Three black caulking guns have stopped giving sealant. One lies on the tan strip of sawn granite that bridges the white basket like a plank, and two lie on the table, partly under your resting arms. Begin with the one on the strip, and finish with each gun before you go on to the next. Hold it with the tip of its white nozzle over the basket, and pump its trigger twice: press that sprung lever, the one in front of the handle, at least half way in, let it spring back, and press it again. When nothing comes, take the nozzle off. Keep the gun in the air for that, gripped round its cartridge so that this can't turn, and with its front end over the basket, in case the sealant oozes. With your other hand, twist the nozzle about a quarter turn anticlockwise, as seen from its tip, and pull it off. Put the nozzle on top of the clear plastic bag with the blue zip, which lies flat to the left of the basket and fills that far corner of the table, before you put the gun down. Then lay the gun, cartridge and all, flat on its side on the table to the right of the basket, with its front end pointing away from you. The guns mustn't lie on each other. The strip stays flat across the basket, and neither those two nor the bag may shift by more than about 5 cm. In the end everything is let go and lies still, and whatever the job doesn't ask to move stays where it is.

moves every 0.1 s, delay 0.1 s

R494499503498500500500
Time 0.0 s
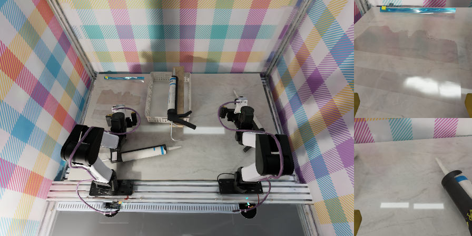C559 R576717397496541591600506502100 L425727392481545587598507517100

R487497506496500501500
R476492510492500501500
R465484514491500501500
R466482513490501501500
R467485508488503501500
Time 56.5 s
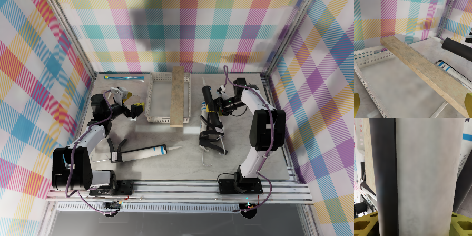C559 R542711384427568507568572513049 L455687388572520566569481430099

R453450491505501524490 L532483459501512494500
R459452491505500522490 L526484466501510495500
R460450491505499523490 L524484466501509495500
R460449492505499524490 L525487464500509495500
R456447490505498525490 L529487458500511494500
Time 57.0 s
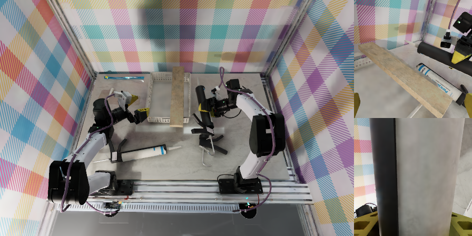C559 R531707382419558508559581506049 L464683376580514558560480422099

R462449490506497522490 L522489467500509495500
R462446490507496523490 L520489467500509495500
R463445490507496524490 L521489465500509495500
R459445488507495525490 L526487458500511495500
R457443485506493525490 L526484456501511494500
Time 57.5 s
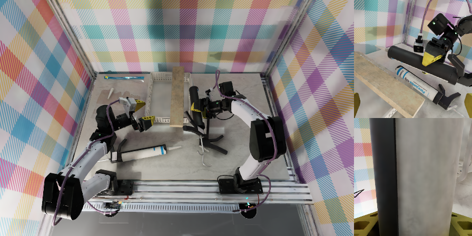C559 R519703379412548508548588499049 L474678363588508547548480414099

R457441485507493526490 L523486457501511494500
R463441486508493525490 L518491463499508495500
R465441483508493525490 L517490464499508495500
R467440482509493524490 L515489466500507495500
R470440482510493523490 L513491469499506496500
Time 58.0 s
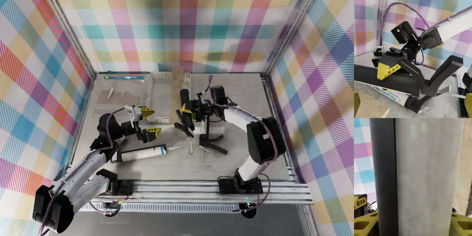C559 R507701376406535505534593489049 L483672348595501531531481407099

R473439481512492522490 L510493474499504496500
R478440482513492522490 L507495479498503497500
R482442483514492520490 L505498482497502497500
R485446483514493519490 L503498485497501498500
R487448484514493517490 L502499487497501498500
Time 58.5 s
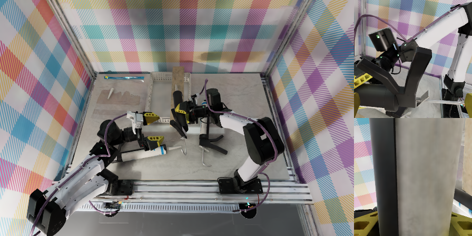C559 R501698373403525502524596484049 L487669340597497524523481404099

R489451484514493516490 L502499489
R490452484515493515490 L501501490497500499500
R490454484515493515490 L501501490497500499500
R491456483515494514490 L501502491497500499500
R492457484515494514490 L501503492497500499500
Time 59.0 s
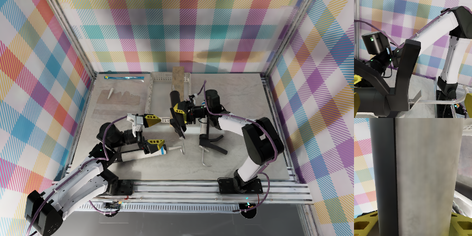C559 R498694371402518501518597482049 L488667335598494520519482403099

R494459486515494513490 L500504494497499499500
R495459488516495512490 L499503497497499500500
R496461489516495511490 L498501498
R496462489516495511490 L498500498
R496462489516495511490 L498500498
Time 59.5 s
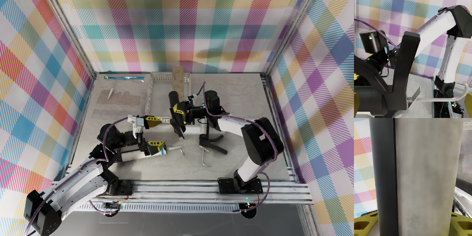C559 R497694370401516500516597482049 L488668334598494519518481404099

R497463490516496510490 L499501498
R498466493515497509490 L500503499
R499469497514499508490 L500505500
R500477501512500507490 L500504501
R499487503509501505490 L500503501
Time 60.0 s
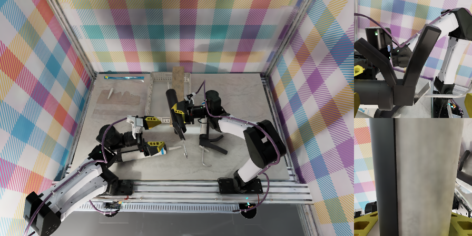C559 R496686366401510496510599491049 L488668334598494520519479404099

R499494504506501503490
R499498504503502501490
R500501504
R500502503
R500503503
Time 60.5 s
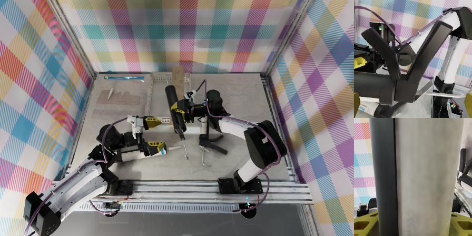C559 R496684366400507496507600496049 L488668334598495521519479404099

R500503503
R500503503
R500503503
R500503503
R500502502
R500502502
R500502501
R500502500
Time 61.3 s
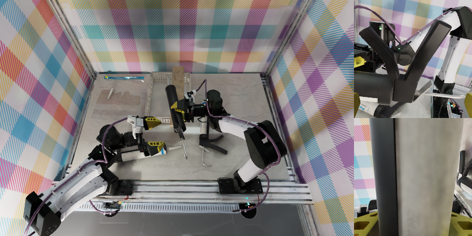C559 R496684367400507498507600496049 L488668334598495521519479404099

hold
hold
R500502500
hold
hold
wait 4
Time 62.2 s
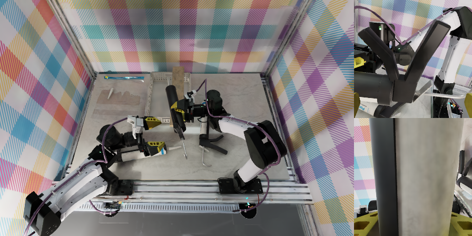C559 R496684367400508498508600496049 L488668334598495521519479404099

hold
L508499507499498500500
L516499515498497500500
L524498519498498500500
L527494521498499500500
L521483516502499497500
L515475510505498495500
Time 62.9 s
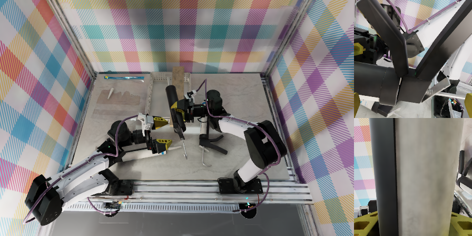C559 R496684367400508498508600496049 L495675339598502520520472406099

L513473506506498494500
L514477506505498495500
L516480508504497496500
L516482508503497497500
L516481507503497497500
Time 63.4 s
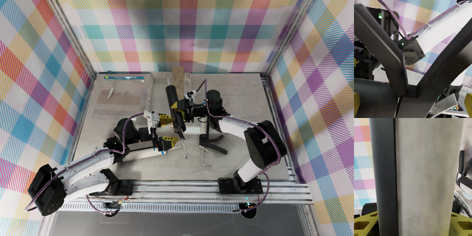C559 R496684367400508498508600496049 L502673340598500520519474405099

L516482507503498497500
L511483506507498498500
L506483506511499500500
L503483505515499501500
L502481504517499502500
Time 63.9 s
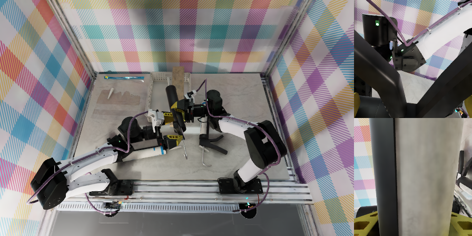C559 R496684367400508498508600496049 L505670341598498520519480404099

L500483505517498503500
L499485506516498503500
L500486503513498503467
L500486500511497503467
L500486497513496503469
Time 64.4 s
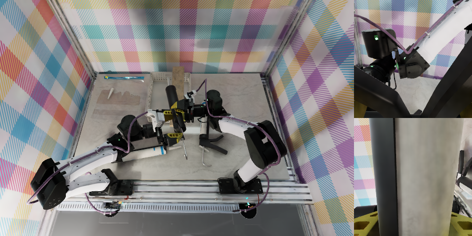C559 R496684367400508498508600495049 L505667342598497522522497402077

L501487494514496503477
L501488492517496504466
L502489491517496504471
L502490494512497503471
L501492497507498502477
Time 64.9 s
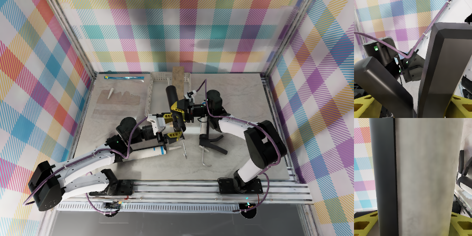C559 R496684367400508498508599494049 L505665339597497525526515405053

L501493499504499501481
L501493498503500501481
L501492499503500501481
L500492501498501499527
L499491505493502498527
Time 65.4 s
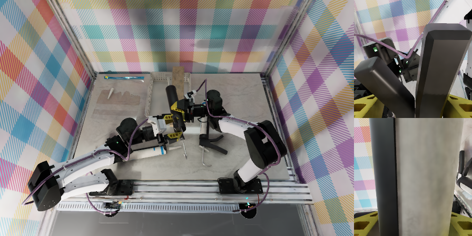C559 R496684367400507497507600498049 L505666339597499526526515405060

L498488507490503496532
R502508505490503497490 L498477507493504492511
R502507505492503498490 L498480508489504491515
R502503505496503499490 L500488507485505492508
R501501505 L501491504488504493505
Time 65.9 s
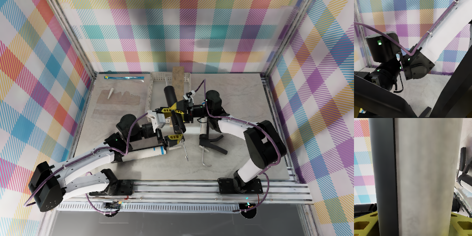C559 R496684366400508495508600496049 L504666342597501525525500403099

R501500503 L501490502493504494500
L501488500497503495500
L500489501498502496500
L500490502499501496500
L500490500504500498466
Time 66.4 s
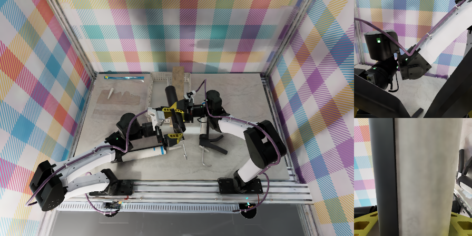C559 R496684367400508497508600495049 L505665342597500523523494403099

L501491497509499499466
L502494493513499501465
R499496497505498501490 L502498491513498503477
R498494496507497502490 L502500489513498503470
R498493494508496502490 L503503488513497504478
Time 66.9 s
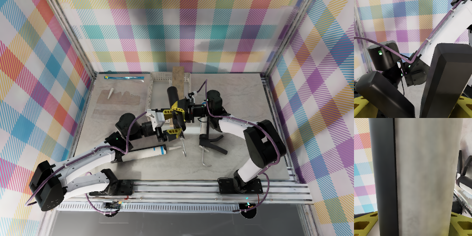C559 R497686369400509500509599489049 L505663342597497525525510404058

R497494494507497502490 L502503490510498503482
R497496494505497501490 L500504494506498502484
R497499495503497500490 L499503497504499501484
R498500495 L499503497502499501484
R498500495 L499503497
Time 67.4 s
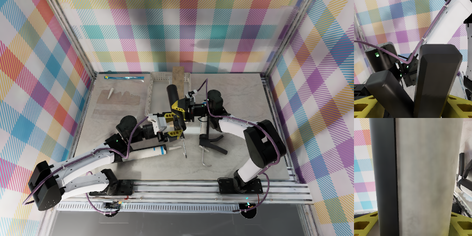C559 R497684369400507500507600495049 L506663340597497525525517405050

R498500495 L498502497
R498500495 L498502497
R498500496 L499501498
R499500497
R500500498
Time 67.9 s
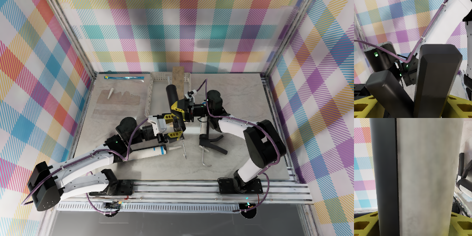C559 R496684368400507499507600497049 L505663339597497525525519405050

hold
R500500498
hold
hold
hold
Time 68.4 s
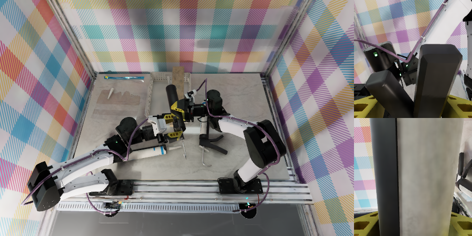C559 R496684368400508498508600497049 L505663339597498526526519405050

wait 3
L499501503495501499530
L499502506491502498530
R501500501497501500490 L499501508488502496532
R504506508490506498490 L499493508492503494509
R504506509490506498490 L499493509491504493511
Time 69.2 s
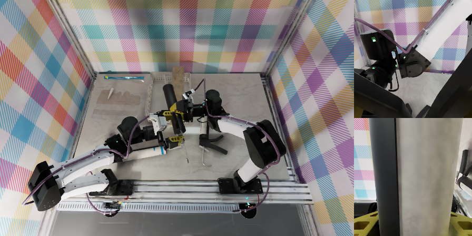C559 R495683365401507492506600502049 L505666340597501525525505403091

R504504510493506499490 L500497509488504493508
R504502510497506500490 L501499506489504495505
R502501508499505500490 L502500503492504497500
R502500508501505500490 L501501502495503499500
R502499508502505500490 L501502502497502500500
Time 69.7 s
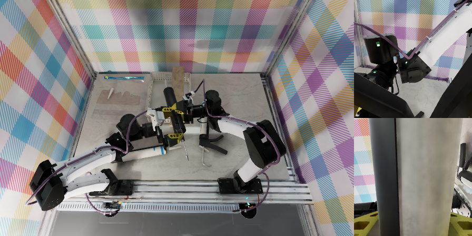C559 R495684365401508493508599494049 L505665342597497523523494403099

R501499506503503500490 L501502502
R501498503503502501490 L502504501494501499500
R500498501 L503505500490501498500
R500498499 L503505498487502497500
R500497499 L503506496486502496500
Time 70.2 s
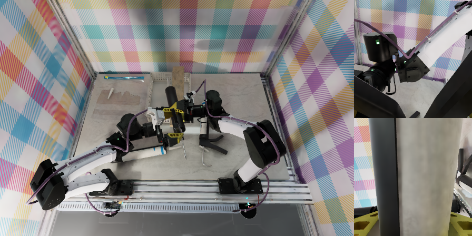C559 R496685367400508497508599494049 L505665342597497522522487403099

R500496499 L503509494485502497500
R500497499 L504513492485503497500
R500498499 L499513488494504500500
L494511487503505502500
L485508487505504502500
